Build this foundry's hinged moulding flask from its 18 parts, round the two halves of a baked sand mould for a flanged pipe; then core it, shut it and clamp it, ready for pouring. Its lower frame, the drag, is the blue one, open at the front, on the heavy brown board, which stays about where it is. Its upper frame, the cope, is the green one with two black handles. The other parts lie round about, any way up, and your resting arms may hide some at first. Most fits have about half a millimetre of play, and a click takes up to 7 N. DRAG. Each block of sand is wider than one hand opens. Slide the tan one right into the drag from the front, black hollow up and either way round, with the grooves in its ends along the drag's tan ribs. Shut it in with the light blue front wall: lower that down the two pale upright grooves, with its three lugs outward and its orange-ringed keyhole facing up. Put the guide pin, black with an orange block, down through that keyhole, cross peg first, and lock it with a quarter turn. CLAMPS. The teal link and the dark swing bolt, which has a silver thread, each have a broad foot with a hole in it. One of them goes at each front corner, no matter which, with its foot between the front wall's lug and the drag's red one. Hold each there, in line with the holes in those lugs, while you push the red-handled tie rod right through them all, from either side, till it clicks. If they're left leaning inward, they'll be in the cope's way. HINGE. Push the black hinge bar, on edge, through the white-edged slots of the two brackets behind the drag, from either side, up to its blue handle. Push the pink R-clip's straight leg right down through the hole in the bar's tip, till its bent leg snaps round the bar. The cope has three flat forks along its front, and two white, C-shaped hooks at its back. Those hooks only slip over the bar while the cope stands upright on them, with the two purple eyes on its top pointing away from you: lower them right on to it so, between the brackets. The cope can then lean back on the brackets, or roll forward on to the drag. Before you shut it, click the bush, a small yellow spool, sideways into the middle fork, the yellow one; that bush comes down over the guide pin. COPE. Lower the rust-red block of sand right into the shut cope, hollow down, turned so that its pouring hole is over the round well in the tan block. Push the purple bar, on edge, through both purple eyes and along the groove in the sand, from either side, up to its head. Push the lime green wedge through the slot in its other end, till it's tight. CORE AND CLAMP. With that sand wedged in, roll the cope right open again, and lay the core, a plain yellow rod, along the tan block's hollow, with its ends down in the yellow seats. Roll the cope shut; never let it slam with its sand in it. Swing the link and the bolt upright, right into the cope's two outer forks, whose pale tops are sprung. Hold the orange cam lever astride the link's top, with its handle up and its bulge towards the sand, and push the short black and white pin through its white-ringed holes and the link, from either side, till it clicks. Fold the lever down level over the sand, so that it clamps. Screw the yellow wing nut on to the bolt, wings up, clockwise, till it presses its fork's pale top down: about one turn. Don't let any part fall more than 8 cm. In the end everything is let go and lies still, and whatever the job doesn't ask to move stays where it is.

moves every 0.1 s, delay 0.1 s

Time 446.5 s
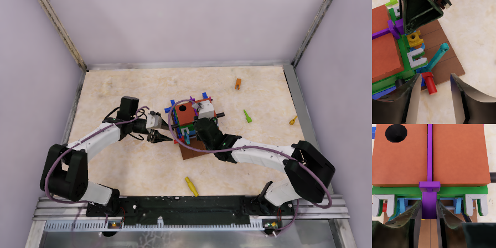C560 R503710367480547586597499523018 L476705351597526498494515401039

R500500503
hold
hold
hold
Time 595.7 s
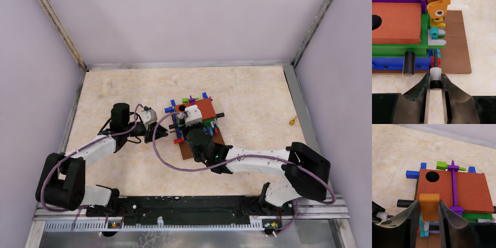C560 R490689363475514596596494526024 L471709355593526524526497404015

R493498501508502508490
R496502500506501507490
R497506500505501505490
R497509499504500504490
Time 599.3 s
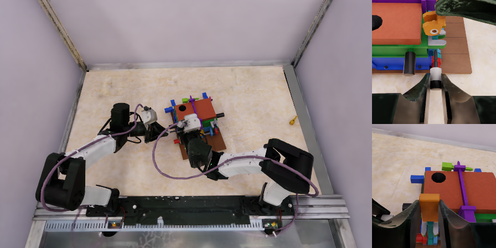C560 R487694362476504597597499524024 L471709356593526525526497404015

R501502499
R501501500
R501501500
hold
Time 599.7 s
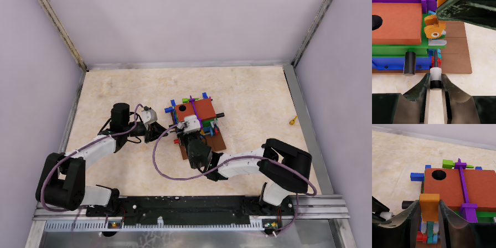C560 R487695362475504597597498525024 L470709356593526525526497404015

hold
R501497500
R501497500
R501497500
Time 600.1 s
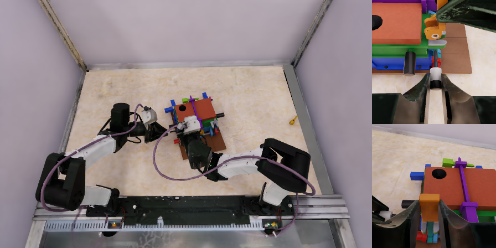C560 R487696362475504597597499525024 L470709356593526525526497404015

R501497500
R500498500
hold
hold
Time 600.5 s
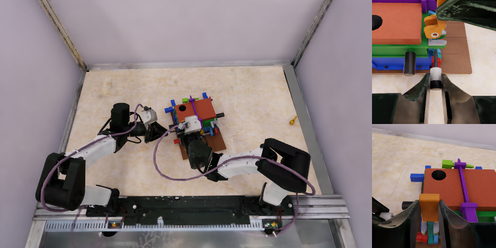C560 R488695362476503597597500524024 L470709356593526525526497404015

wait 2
R500502500
R500504500
R500507499
R500508499
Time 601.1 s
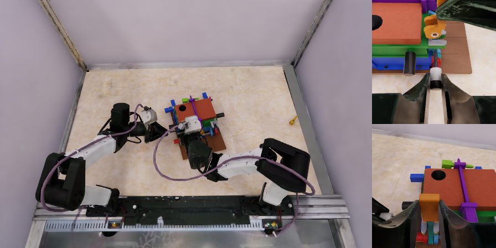C560 R488696362476503597597500524024 L470709356593526525526497404015

R500506499
R500503500
hold
hold
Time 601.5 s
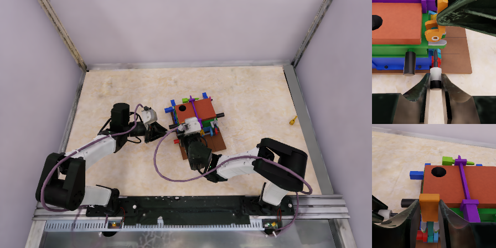C560 R488697362476503597597500524024 L470709356593526525526497404015

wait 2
L503500500
L506501501
L507501501
L508501502500499499490
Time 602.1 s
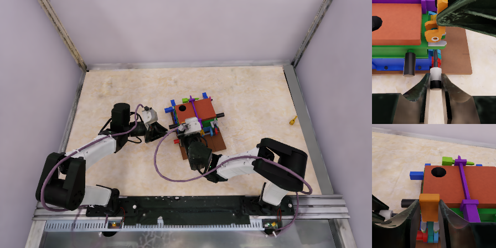C560 R488697362476503597597500524024 L471709356593526524526497403015

L508500503
L508499503
L505500501
L502501501
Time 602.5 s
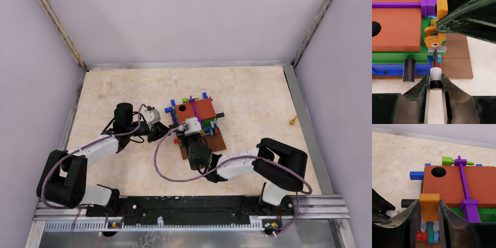C560 R488697362476503597597500524024 L474709356593526525526498404015

hold
hold
hold
hold
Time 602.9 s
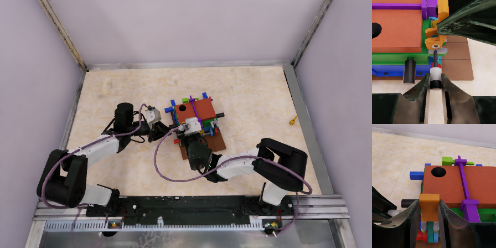C560 R488697362476503597597500524024 L474709357593525525527498404015

hold
L500502499
L500502498
L500502498
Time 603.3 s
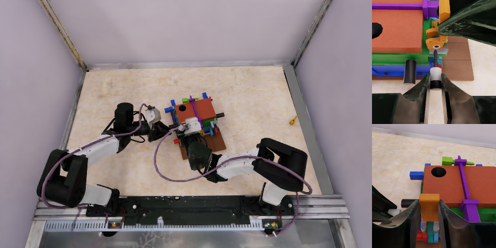C560 R488697362476503597597500524024 L474709357593525526527498404015

L500502498
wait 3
L501500500
L502499500
L502499500
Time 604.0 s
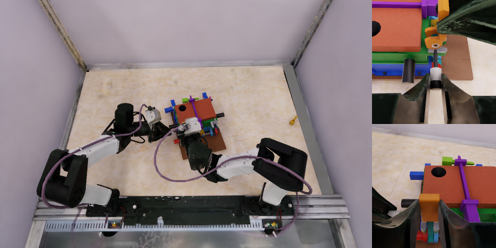C560 R488697362476503597597500524024 L474709356593526525527497404015

L502499501
L503499502
L503499502
L504499502
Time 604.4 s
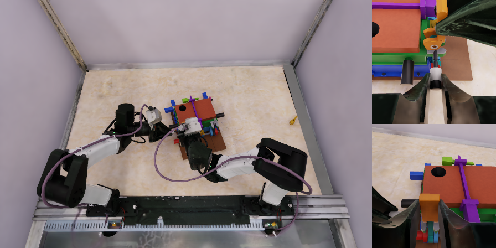C560 R488697362476503597597500524024 L475709356593526525527497404015

L503499503
L503498503
L503498504
L504497504
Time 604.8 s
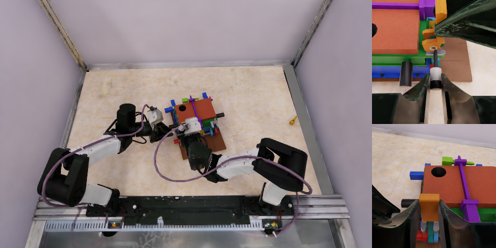C560 R488697362476503597597500524024 L476710356593526525527497404015

L505497504
L504496504
L504495504
L503495504
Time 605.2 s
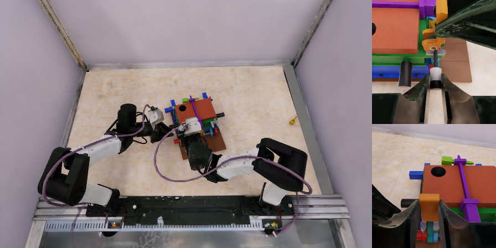C560 R488698362477503597597500523024 L476710356593527525527496404015

L503495504
L503495504
L503495504
L503495504
L503495504
L503495504
L503495504
L502494503
L502495503
L502495503
L499496502
L496497502501500499490
L496497501
L494498500
L492499499
L492500499
L490497498
L488496498502501499490
L488496498
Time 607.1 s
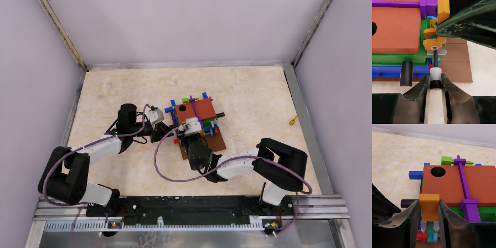C560 R488698362477503597597500523024 L476710357593526526528495404015

L490496496
L493496494
L494497494
L494497494
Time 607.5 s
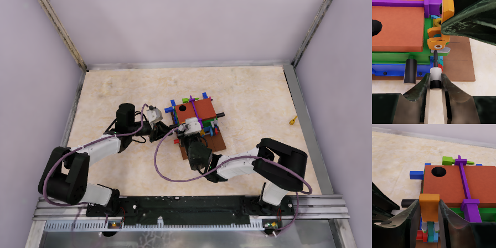C560 R488698362476503597597500524024 L475710357593526526528497404015

L494497494
L494498494
L496500495
L498504495
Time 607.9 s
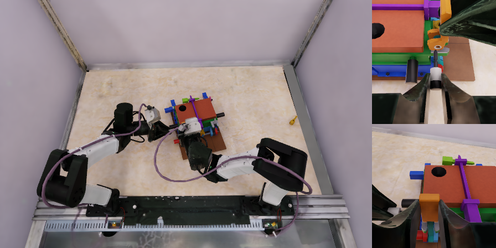C560 R488698362476503597597500524024 L474708357593524526527498404015

L499505496
L499505498
L499504499
L499503499
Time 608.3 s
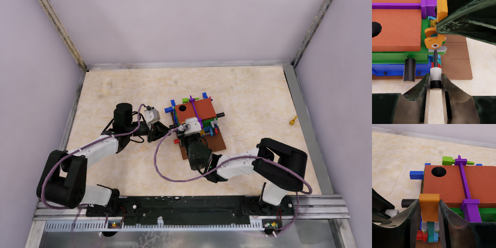C560 R488698362476503597597500524024 L473709356594525525526497404015

L499503499
L499503499
L500503500
L500502500
hold
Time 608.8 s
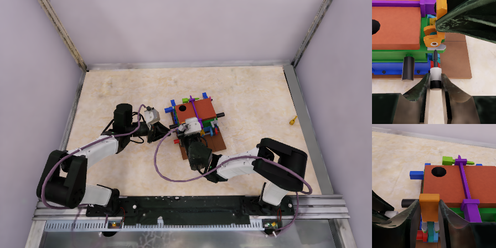C560 R488698362476503597597500524024 L473709356594525525526497404015

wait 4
L502499502
L504499502
L506499503
L507499504
L507499505
L507498505
L507497505
L507496506
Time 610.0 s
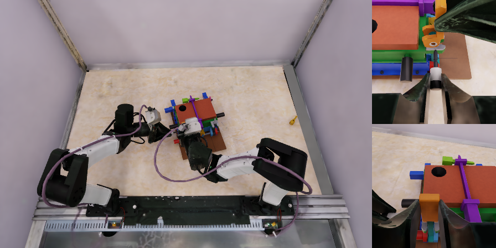C560 R488698362476503597597500524024 L474710356594526524526496404015

L507496506
L507496506
L507495507
L508495507
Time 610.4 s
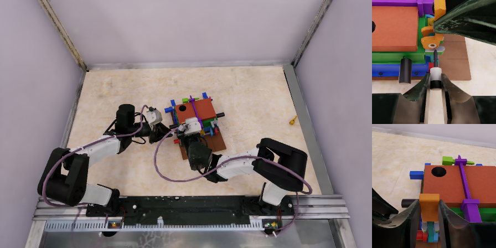C560 R488698362476503597597500524024 L475710356594526524526496404015

L507494507
L506494507
L505493508
L504493508
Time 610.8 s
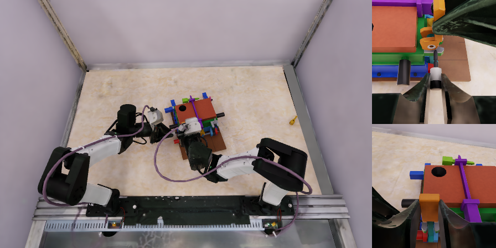C560 R488698362476503597597500524024 L476711356593526524526495404015

L504493508
L504493507
L504493507
L504493506
L503494505
L502494504
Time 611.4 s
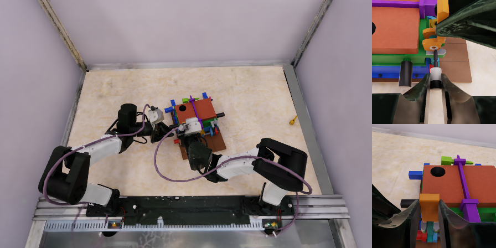C560 R488698362477503597597500523024 L476711356593526525527495404015

L502494504503500499490
L502494504503500499490
L502494504504500499490
L502494504504500499490
L502494504504500499490
L502494504504500499490
L502494504504500499490
L502494504504500499490
L502494504504500499490
L499496503503500499490
L496497502502500500490
L496497502
L494498501
L492499499501500500490
L490497499502501499490
L488496499504501499490
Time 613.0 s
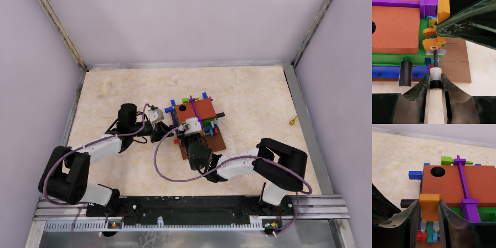C560 R488698362477503597597500523024 L476710357593526525528494404015

L489497497503501499490
L492499493
L494500490
L494502489499503500490
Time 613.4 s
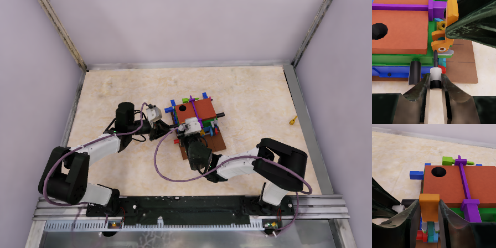C560 R488698362476503597597500524024 L475709359593525528529498404015

L494503489498503500490
L495504489498502500490
L496508490496502501490
L497511490495501501490
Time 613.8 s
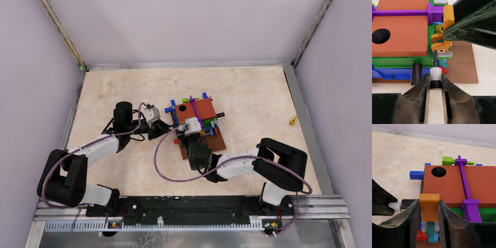C560 R488698362476503597597500524024 L474707358594523527527501404015

L497512492495500501490
L498509495496500501490
L499504498
hold
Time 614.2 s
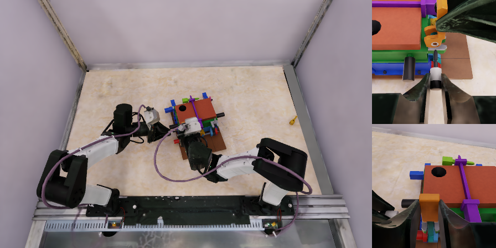C560 R488698362476503597597500524024 L473709356594525525526497404015

hold
L501499502
L500499502
L500499502
L501499502
L501499502
L501499502
L501499502
L501499502
L503499502
L505498502
L506498503
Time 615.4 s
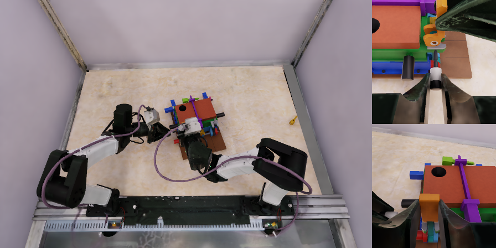C560 R488698362476503597597500524024 L473710356594525525526497404015

L507497504
L507497505
L507497505
L507496506
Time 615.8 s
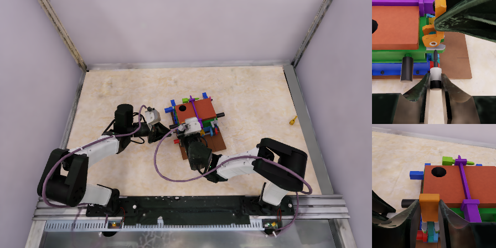C560 R488698362476503597597500524024 L474710356594525524526497403015

L506496507
L506496507
L506495507
L507495507
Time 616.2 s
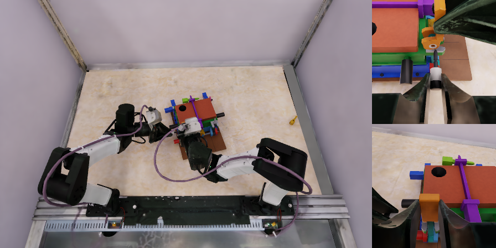C560 R488698362476503597597500524024 L475710356594525524525497403015

L507495507
L506496507
L504497506
L504497506
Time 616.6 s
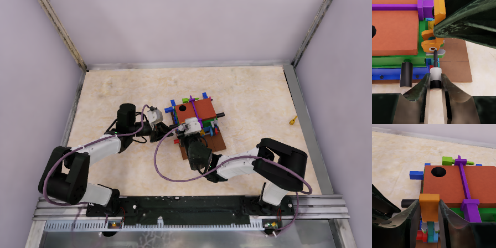C560 R488698362476503597597500524024 L476710356594525523525497403015

L504496506
L504496506
L503496505
L502496505
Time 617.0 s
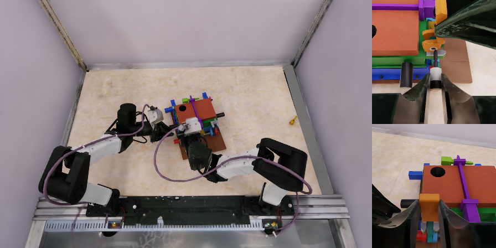C560 R488698362477503597597500523024 L476710356594525524526495404015

L502496505
L502496505
L502496504
L502496504
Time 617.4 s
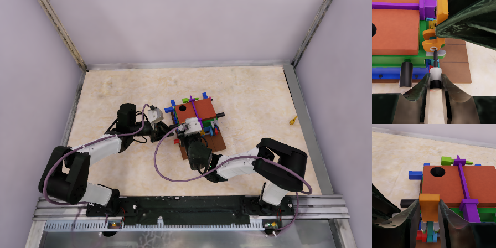C560 R488698362477503597597500523024 L476710356594525524526495404015

L502496504
L502496504
L502496504
L502496504
L502496504
L499497503502500500490
L497498502
L495498501
L492498501
L489498500
L488497499
L489497499
L491498496
L494498494
L494499493
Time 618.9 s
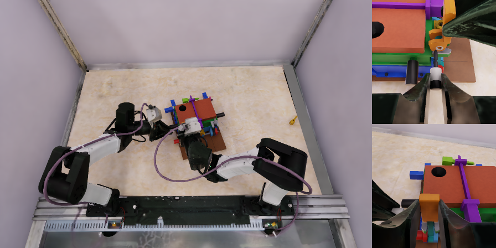C560 R488698362476503597597500524024 L475710358593525526528496404015

L494499493
L494499493
L495499493
L497501493
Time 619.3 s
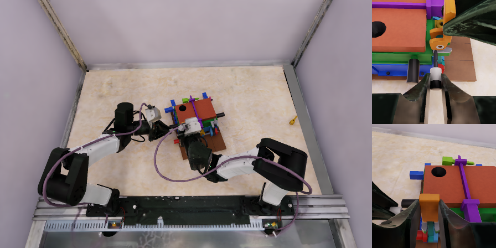C560 R488698362476503597597500524024 L474709358593525527528498404015

L499503494
L500504495
L500504497
L500504498
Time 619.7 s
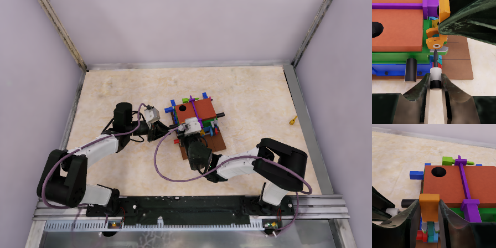C560 R488698362476503597597500524024 L473708357594525525526497404015

L500504499
L500503499
L500503499
L500503499
L500503499
L500502500
hold
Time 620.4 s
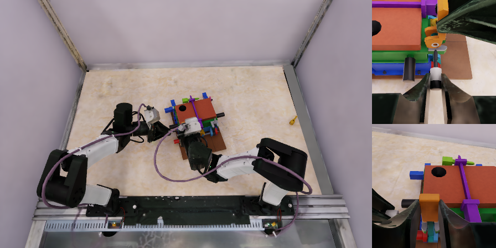C560 R488698362476503597597500524024 L473709356594525525526496404015

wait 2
L502500501
L504500502
L506500503
L506499504
L506499505
L506498505
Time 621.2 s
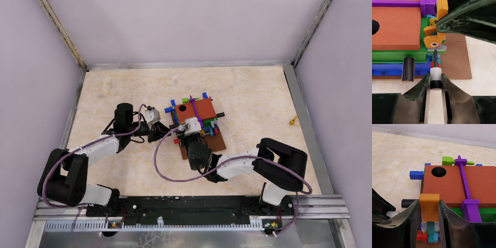C560 R488698362476503597597500524024 L474710356594525524526496403015

L506497506
L506496507
L506496507
L506496508
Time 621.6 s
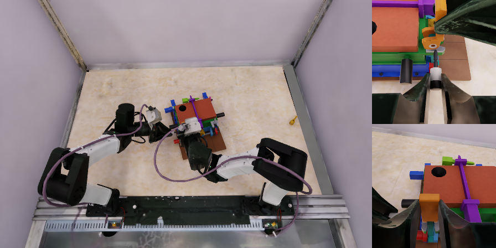C560 R488698362476503597597500524024 L475710356594525524526495403015

L507495508
L507494508503498500490
L506493508503498500490
L505493509503498500490
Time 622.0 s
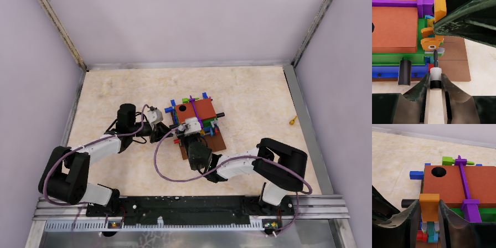C560 R488698362476503597597500524024 L476711356594526523525495403015

L503494508
L503493508
L503493508
L503493508
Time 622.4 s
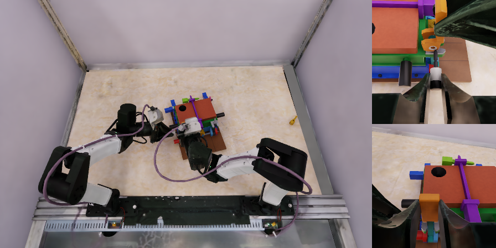C560 R488698362476503597597500524024 L476711356593526524526495404015

L503493507
L502494506
L502494505
L502494506503500499490
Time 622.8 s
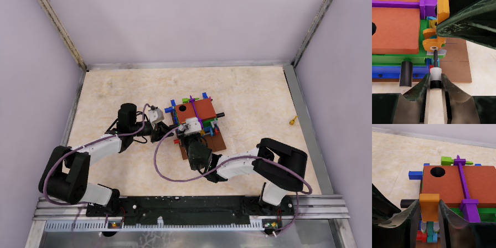C560 R488698362477503597597500523024 L476710356593526525527494404015

L502494505503500499490
L502494505503500499490
L502494505504500499490
L502494505504500499490
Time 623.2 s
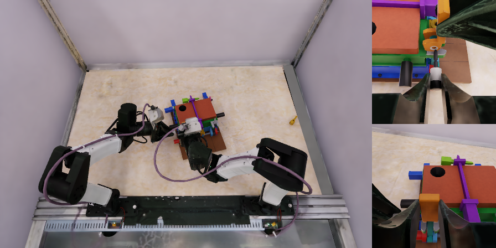C560 R488698362477503597597500523024 L476710356593527525527494404015

L502494506504500499490
L502494506504500499490
L502494505504500499490
L499495504503500500490
L497496503
L497497503
L495498501502500500490
L493499499501500500490
L493499499
L491497499503501500490
L489496498504501499490
L491496497504501499490
L493496495503502499490
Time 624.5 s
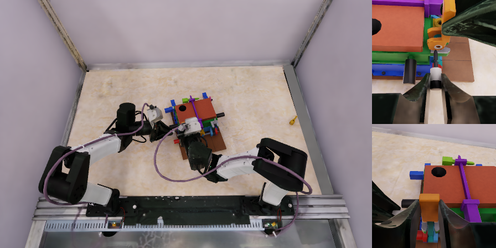C560 R488698362476503597597500524024 L475710358593526527529495404015

L496497493502503499490
L496498492502503499490
L496498492502503499490
L496498492502503499490
